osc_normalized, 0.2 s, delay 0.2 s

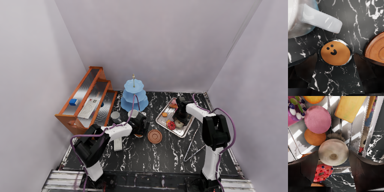R 405 -234 26, 22 -21 -95, -59 -80 4, 66. L 319 91 24, 52 -13 -84, -24 -97 0, 91. Camera -77 50 847, 68 1 -74, 4 -100 2

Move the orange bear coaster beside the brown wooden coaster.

[0.000, 0.000, 0.000, 0.000, 0.000, 0.000, 0.45, -0.006, 0.005, -0.025, 0.012, 0.015, 0.000, -1.00]
